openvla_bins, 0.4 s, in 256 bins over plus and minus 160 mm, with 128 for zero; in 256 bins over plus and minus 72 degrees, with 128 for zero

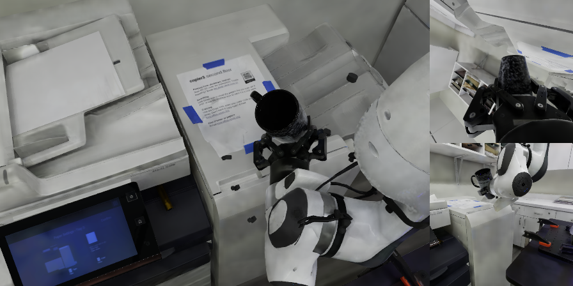R 158 -43 825, 11 -79 60, -91 16 38, 82. Camera 785, 0 -53 -85

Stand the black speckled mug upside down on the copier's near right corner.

137 134 122 133 175 106 120
